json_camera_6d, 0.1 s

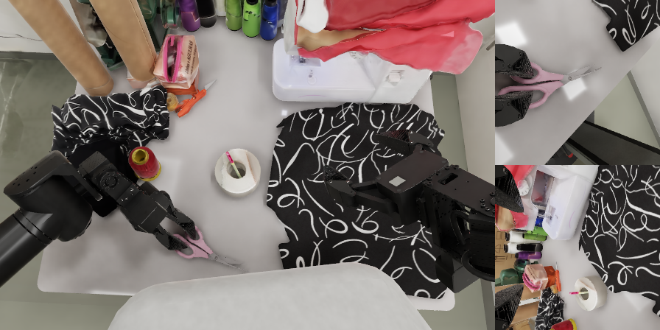R 159 -23 574, -36 -37 86, -86 50 -14, 92. L -131 164 796, 50 61 62, -64 74 -21, 18. Camera 822, 0 -28 -96
{"right": {"position": [0.159, -0.023, 0.574], "rotation": [0.375, 0.786, 0.492, -0.856, 0.497, -0.141], "gripper": 0.092}, "left": {"position": [-0.131, 0.164, 0.796], "rotation": [0.584, 0.289, -0.758, -0.640, 0.738, -0.212], "gripper": 0.018}}

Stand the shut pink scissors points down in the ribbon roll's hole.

{"right": {"position": [0.159, -0.023, 0.574], "rotation": [0.376, 0.785, 0.492, -0.856, 0.498, -0.141], "gripper": 0.092}, "left": {"position": [-0.131, 0.164, 0.796], "rotation": [0.585, 0.289, -0.758, -0.640, 0.739, -0.212], "gripper": 0.000}}
